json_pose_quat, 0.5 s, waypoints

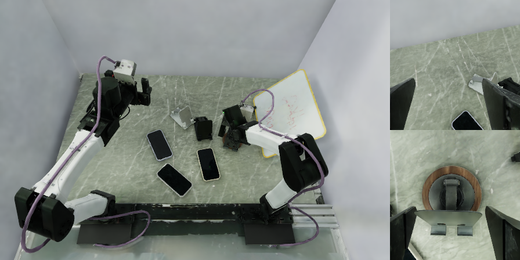R 333 -206 60, 59 -20 -78, -32 -95 0, 87. L 373 189 328, 95 -26 -17, -26 -96 2, 87. Camera -199 26 965, 52 -5 -85, -1 -100 5
{"right": {"position": [0.333, -0.206, 0.060], "rotation": [0.054, 0.930, -0.155, 0.329], "gripper": 0.087}, "left": {"position": [0.373, 0.189, 0.328], "rotation": [0.092, 0.758, -0.095, 0.639], "gripper": 0.087}}

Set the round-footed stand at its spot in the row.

{"right": {"position": [0.334, -0.206, 0.063], "rotation": [0.058, 0.929, -0.158, 0.330], "gripper": 0.027}}
